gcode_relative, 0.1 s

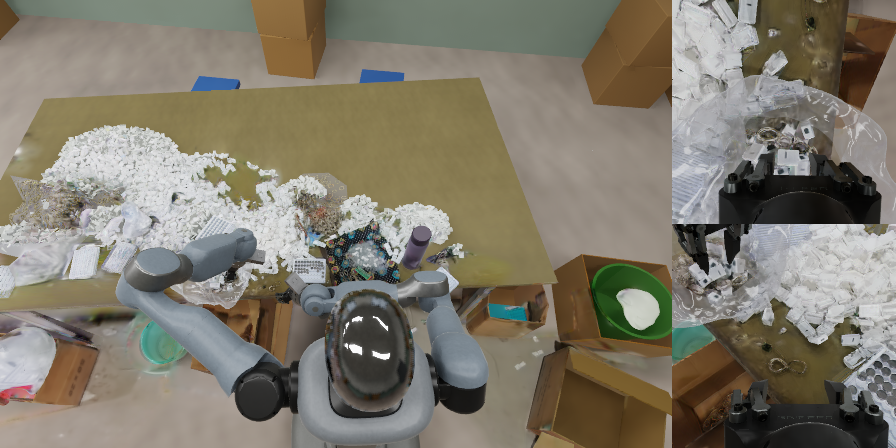R 395 251 43, 43 48 -76, 72 -69 -2, 62. L 436 458 71, 1 42 -91, -100 3 0, 38. Camera -86 41 1325, 50 0 -86, -4 -100 -2

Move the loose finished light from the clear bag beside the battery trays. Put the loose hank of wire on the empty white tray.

T1 G91 G1 X2.9 Y3.3 Z-1.6 A-0.1 B-0.3 C0.1 S61.3
T2 G91 G1 X0.0 Y0.9 Z-1.2 A0.2 B0.0 C-0.2 S37.8
